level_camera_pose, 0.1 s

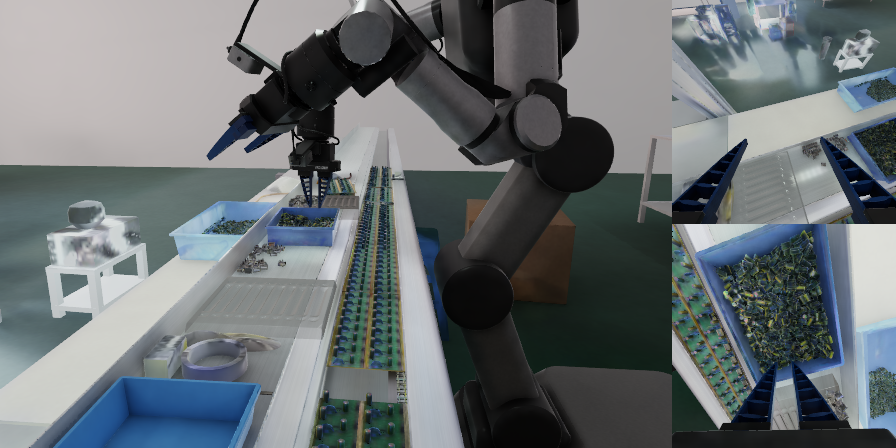R -50 247 1194, -1 100 -3, -94 0 33, 20. L -160 83 798, -75 59 29, 36 0 93, 101. Camera 311, 0 24 97, 100 0 0
R488562549499600497406500533020 L460521450425559529536500593101

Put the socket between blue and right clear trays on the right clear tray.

R483561554493599489410499544019
